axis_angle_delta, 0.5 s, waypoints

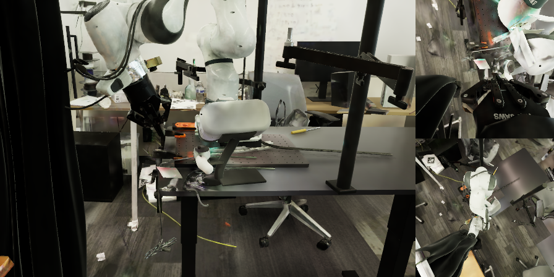R 186 263 166, -34 -29 -89, -94 14 31, 0. Camera 75 1127 435, -2 -95 -32, -100 2 0

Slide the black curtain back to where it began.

position: 2.2 7.0 1.8; rotation: 0.04 0.10 0.99 41.2
